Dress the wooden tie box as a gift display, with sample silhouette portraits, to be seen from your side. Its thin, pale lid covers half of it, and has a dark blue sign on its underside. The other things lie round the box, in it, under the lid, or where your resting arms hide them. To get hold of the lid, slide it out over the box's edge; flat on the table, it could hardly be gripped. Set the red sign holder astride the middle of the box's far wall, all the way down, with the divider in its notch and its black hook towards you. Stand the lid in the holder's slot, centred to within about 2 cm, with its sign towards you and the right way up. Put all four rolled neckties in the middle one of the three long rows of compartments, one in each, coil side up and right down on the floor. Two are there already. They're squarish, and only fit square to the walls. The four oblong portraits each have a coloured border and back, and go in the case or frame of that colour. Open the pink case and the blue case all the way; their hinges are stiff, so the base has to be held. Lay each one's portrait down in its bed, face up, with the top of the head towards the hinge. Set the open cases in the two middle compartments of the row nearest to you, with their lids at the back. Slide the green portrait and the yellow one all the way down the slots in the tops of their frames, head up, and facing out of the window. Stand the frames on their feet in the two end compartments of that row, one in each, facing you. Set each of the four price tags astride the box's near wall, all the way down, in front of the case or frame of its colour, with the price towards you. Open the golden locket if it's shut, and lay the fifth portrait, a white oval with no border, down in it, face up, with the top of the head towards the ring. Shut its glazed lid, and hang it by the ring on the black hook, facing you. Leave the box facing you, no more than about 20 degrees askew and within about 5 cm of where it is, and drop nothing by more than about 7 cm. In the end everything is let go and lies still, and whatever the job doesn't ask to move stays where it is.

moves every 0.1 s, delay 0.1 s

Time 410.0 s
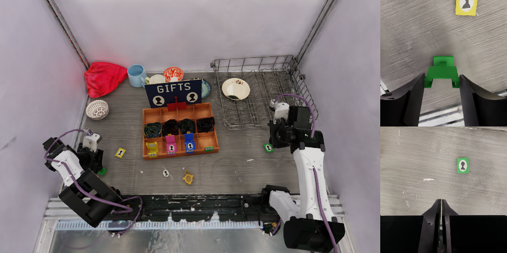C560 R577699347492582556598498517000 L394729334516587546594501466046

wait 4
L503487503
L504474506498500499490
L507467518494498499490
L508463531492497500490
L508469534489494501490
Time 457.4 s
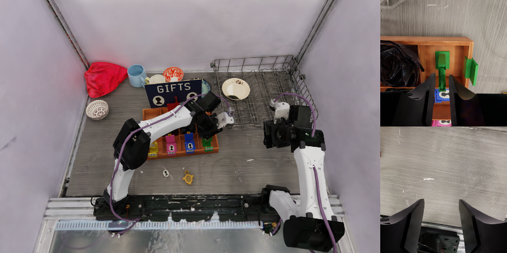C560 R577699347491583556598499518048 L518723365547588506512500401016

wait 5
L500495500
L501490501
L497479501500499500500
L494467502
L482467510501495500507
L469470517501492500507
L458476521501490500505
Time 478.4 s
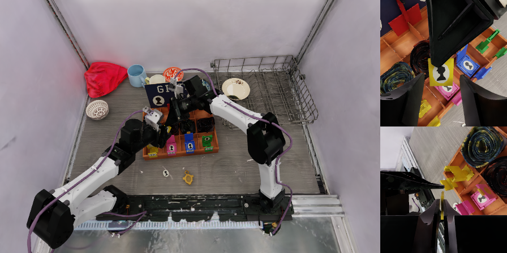C560 R471700368416554497545573552003 L471703362558539572579495439048

R502500500
R502500500
R502500500
R502500500
R502500500
R502500500
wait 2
L491495491
L483490481
L468488479498497502500
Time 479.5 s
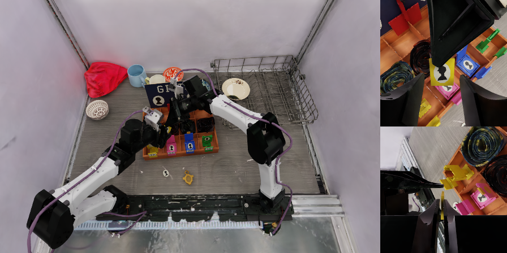C560 R471701368416555497545573551003 L471703361558539572579495439048

L458489480496494505500
L465501487494495506500
L465512492489494509500
L463518495485492511500
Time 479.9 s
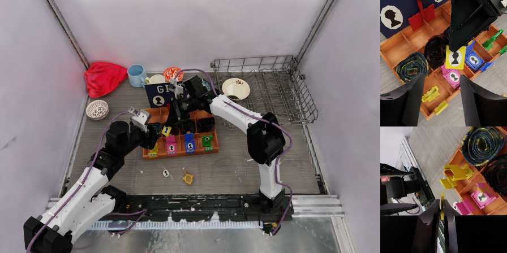C560 R471701368416555497545573551003 L461696358553538576583496444048

L463516498486491511500
R495500498505496499498 L459512496486490510500
R489502496510492498498 L457513492485490510500
R488502497513491497498 L459513491485491509500
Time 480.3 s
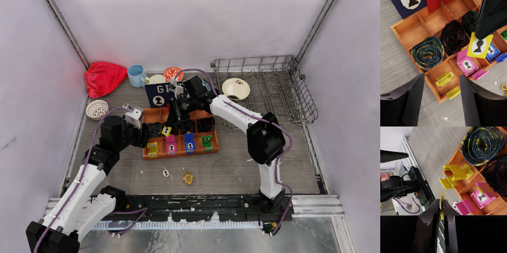C560 R471701368417555496545572552003 L450698359540551576589498455048

R482501497516488497498 L459512487484491509500
R480503498518487496498 L460512482483491508500
R483505500517489496498 L464511481484492507500
R484507499517488495498 L464509476483492506500
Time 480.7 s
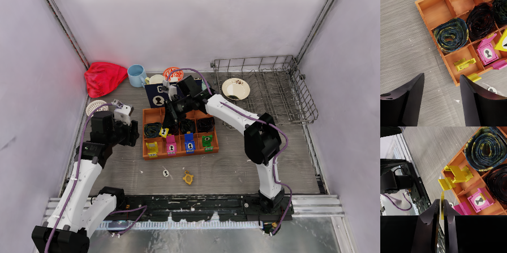C560 R467701366418557494540564565003 L436698358525563574595501468048

R485507498518488495498 L464509472481491505500
R485505499517489496498 L467508472482492504500
R483505497519487496498 L470506469482492503500
R482506496520485495498 L473507466482493502500
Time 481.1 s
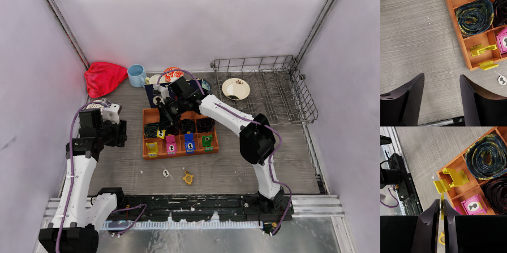C560 R463702364421561493534553578003 L425698353512573567598502479048

R480506496522483495498 L471507470485489500500
R480506495523482494498 L469507476489486499500
R481507493523482494498 L467508480493484498500
R482506493524482494498 L465507483495482498500
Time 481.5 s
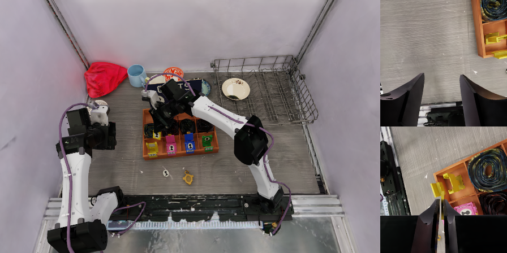C560 R458703362424565492522537590003 L414698347502580560600502494048

R483506493524481494498 L464505483497481498500
R484506494522482494498 L468505484497483498500
R488505497518486496498 L479504487498488498500
R490507497516487496498 L484504488498491498500
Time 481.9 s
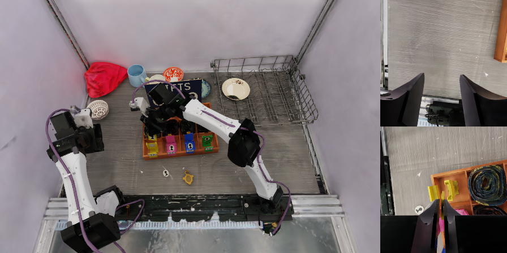C560 R453703359428569492508520598003 L403698343490581558599502514048

R492508497515488496498 L487504488498492497500
R490507497515488496498 L486504488499491497500
R490506498512491497498 L491503490499494497500
R492508500508494498498 L499503494499498497500
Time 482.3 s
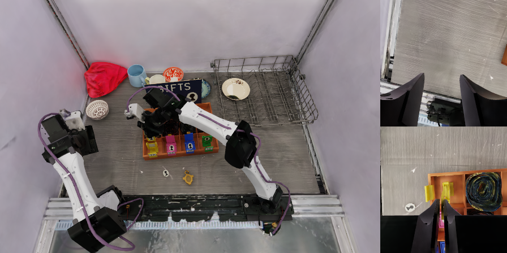C560 R451705357432573492495506600003 L396698340482581556596502527048

R494509502506496499498 L503503496
R495511504504498499498 L504503497499502498500
R495513503504499499498 L504503497499502498500
R495516503503499499498 L504503497499501498500
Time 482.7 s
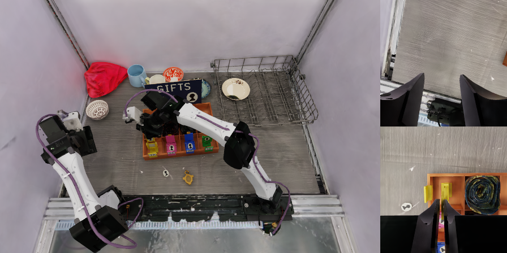C560 R450706356433574493491502600003 L395698340481581555596502529048

R495519502503499499498 L504503497
R494515502503499500498 L503503498
R493511503503499501498 L502502498
R493506503503499501498 L501502499
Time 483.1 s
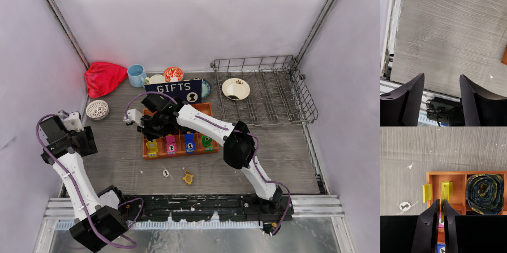C560 R451709356434575492491503600003 L396699339483582555596501528048

R493504503503499502498 L500502499
R493504502503499501498
R493505502503499501498
R494504502
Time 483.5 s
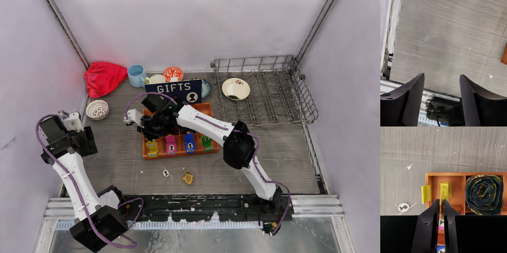C560 R450710356433574493491501600003 L396699339483582555596501528048

R496504501
R498504500
R499503500
hold
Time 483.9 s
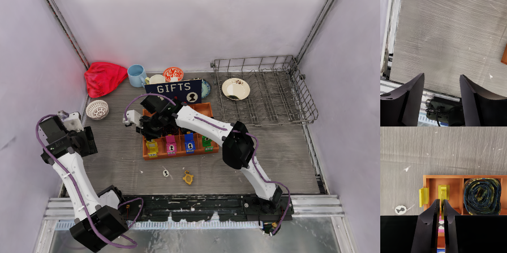C560 R449710357433574494490499599003 L396699339483582555596501528048

hold
hold
hold
hold
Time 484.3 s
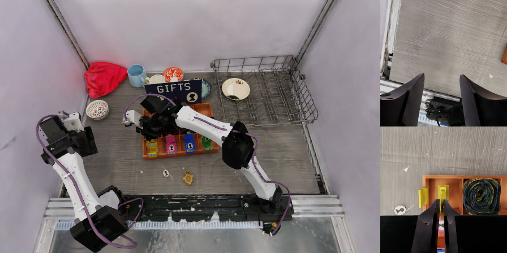C560 R449711357433574494490499599003 L397699339484582555596501528048

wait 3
R501503499
R501506499499501499498
R501506499
R500502500
